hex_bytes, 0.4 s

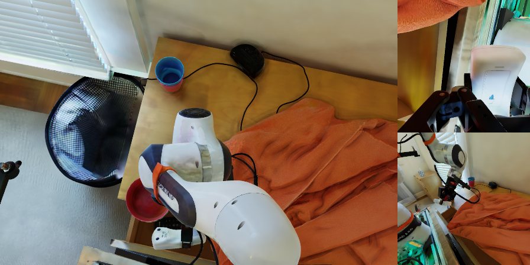R -29 1233 23, -5 68 -73, -3 -73 -68, 47. Camera 1338, 0 97 23, 100 0 0

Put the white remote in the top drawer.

8106F893489E8EEB4CE90
